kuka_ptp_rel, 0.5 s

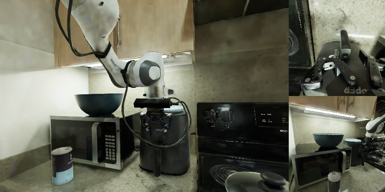R joints 5 5 -14 -121 6 136 -17, 592 -87 214, 16 2 -99, -9 100 0, 57. Camera 10 -272 391, 92 38 -1, 38 -92 -2

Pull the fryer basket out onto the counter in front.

PTP_REL {A1 0.02, A2 1.46, A3 0.03, A4 1.76, A5 -0.21, A6 -0.81, A7 1.30}
GRIP(56.0)
